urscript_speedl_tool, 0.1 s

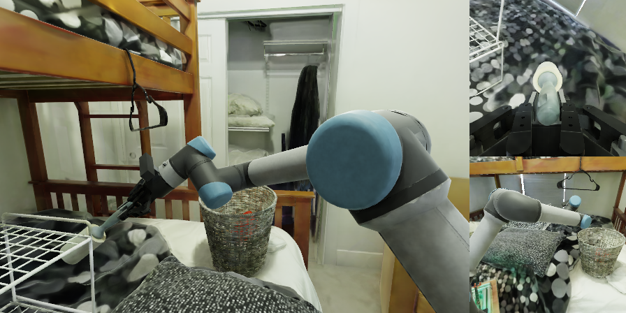R -312 290 656, -79 61 -6, -33 -34 88, 25. Camera 592, 0 20 98, 100 1 0

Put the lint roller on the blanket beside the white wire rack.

speedl(in_tool([0.049, -0.049, 0.231, 0.41, -0.14, -0.07]), a=5)
rq_move(254)
